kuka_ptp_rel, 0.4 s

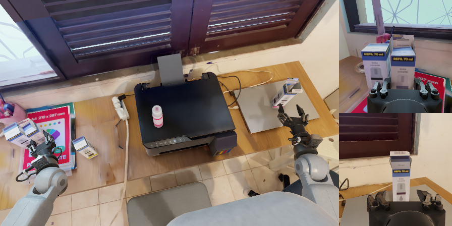R joints 74 -53 -114 106 51 -6 3, 435 -610 132, 92 -29 -26, -30 -95 0, 75. L joints 56 -23 1 -101 -74 -4 -47, 560 499 99, 85 40 -34, 42 -91 0, 50. Camera 118 13 985, 42 -10 -90, -22 -97 0

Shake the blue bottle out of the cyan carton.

R: GRIP(75.9)
L: PTP_REL {A1 -0.57, A2 7.82, A3 -4.94, A4 -7.79, A5 -8.15, A6 4.17, A7 -3.42}
L: GRIP(45.3)
